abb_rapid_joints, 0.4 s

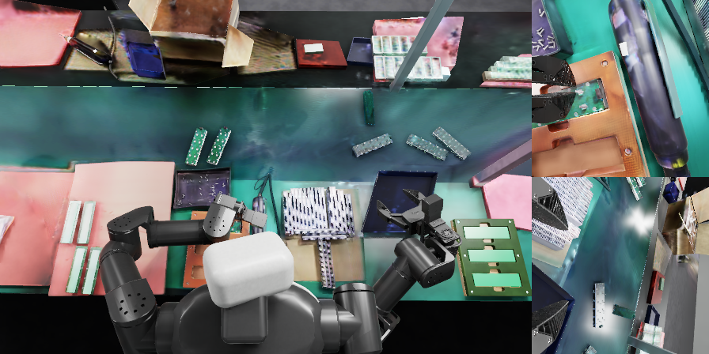R joints 3 -7 -47 -129 31 48 92, 381 -446 237, 77 31 -56, 37 -93 -1, 92. L joints -55 33 -94 -115 -38 69 -84, 345 97 49, 2 7 -100, -94 33 0, 6. Camera 38 -44 1337, 35 0 -94, -2 -100 -1
T_ROB_R: MoveAbsJ [2.6,-7.4,-47.3,-129.0,30.6,48.1,92.5], vmax, fine, tool0;
T_ROB_R: g_MoveTo 92.4;
T_ROB_L: MoveAbsJ [-55.2,32.8,-93.7,-115.5,-37.6,68.8,-84.1], vmax, fine, tool0;
T_ROB_L: g_MoveTo 5.7;

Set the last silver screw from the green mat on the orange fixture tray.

T_ROB_L: MoveAbsJ [-56.7,33.2,-94.1,-117.3,-38.1,69.9,-86.2], vmax, fine, tool0;
T_ROB_L: g_MoveTo 4.8;
